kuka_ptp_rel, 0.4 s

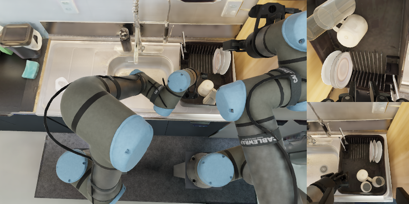R joints -73 -55 -112 -77 84 16, 380 -315 598, 46 1 -89, 0 -100 -1, 88. L joints -126 -116 -120 3 89 150, 443 -230 270, 47 -36 -81, 19 93 -31, 23. Camera -13 -42 1204, 31 2 -95, 3 -100 -1

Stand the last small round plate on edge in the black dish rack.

END
